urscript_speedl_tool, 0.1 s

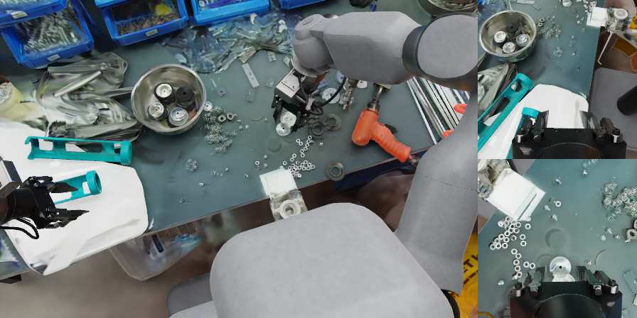R 111 1058 438, -13 98 -17, -80 0 60, 43. L -309 889 213, 40 88 24, 52 -1 -86, 49. Camera 1076, 0 95 32, 100 0 0

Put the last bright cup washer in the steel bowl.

speedl(in_tool([-0.003, 0.001, 0.018, 0.00, 0.00, 0.00]), a=5) # right
rq_move(127) # right
speedl(in_tool([0.000, 0.000, 0.000, 0.00, 0.00, 0.00]), a=5) # left
rq_move(110) # left
